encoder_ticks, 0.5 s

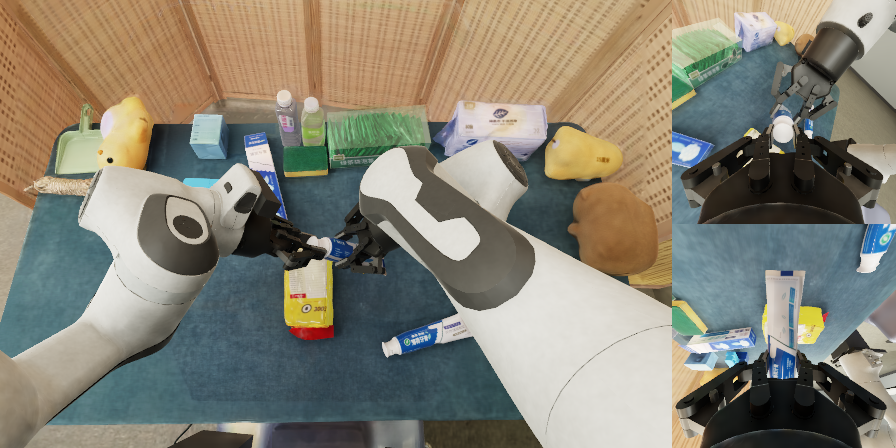R joints 13 7 1 -133 49 127 14, 460 -22 177, -15 59 -80, -98 -19 4, 38. L joints -24 -6 11 -145 -67 135 38, 450 33 220, 10 -71 -70, -73 -53 43, 29. Camera 263 -20 831, 35 2 -93, 8 -100 1
2193,2123,2057,536,2604,3495,2205,38,1773,1978,2177,399,1289,3585,2483,29

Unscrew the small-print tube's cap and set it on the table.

2193,2124,2057,537,2604,3496,2204,0,1791,1973,2161,400,1300,3585,1950,0
